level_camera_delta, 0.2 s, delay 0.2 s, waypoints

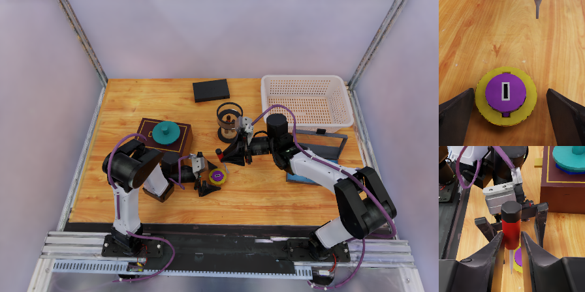R 4 785 421, -99 16 -1, 1 14 99, 18. L -25 950 419, 97 20 15, 15 -1 -99, 82. Camera 976, -1 86 50, 100 2 0

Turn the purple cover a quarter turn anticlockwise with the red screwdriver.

R558526488466536457482 L492468501501499501502
